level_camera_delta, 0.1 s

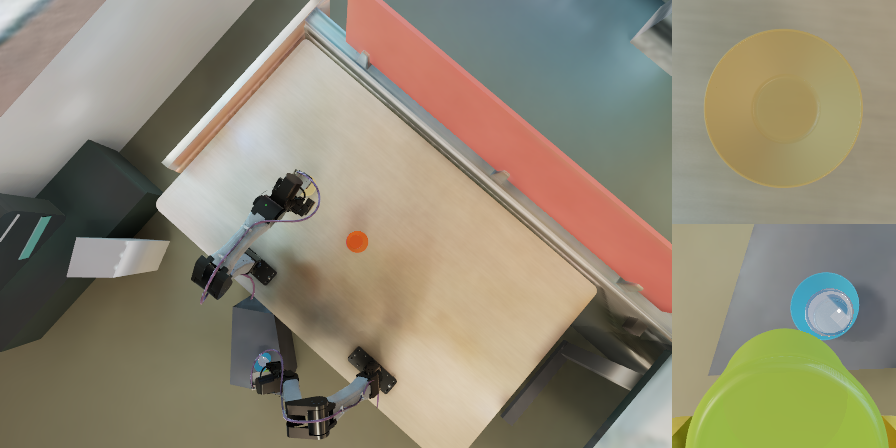R -276 1408 -569, -47 83 -30, -11 28 95, 60. L -136 1171 169, 25 91 34, 81 0 -59, 92. Camera 1300, 0 100 5, 100 0 0

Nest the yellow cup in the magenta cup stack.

R487544493514496498496 L500500500500500500501
